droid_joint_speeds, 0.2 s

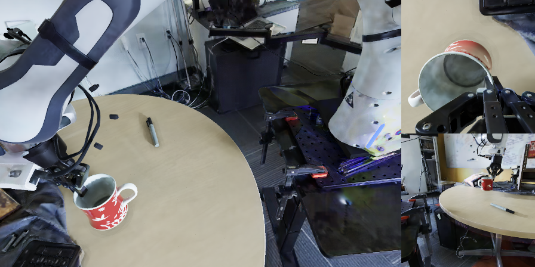R joints 10 51 -4 -74 8 118 111, 709 115 112, -11 7 -99, 94 -31 -13, 5. Camera 420 452 576, 1 -71 -71, -99 9 -10

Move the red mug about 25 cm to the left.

[0.02, 0.07, -0.01, 0.05, 0.04, 0.01, 0.13, 1.00]
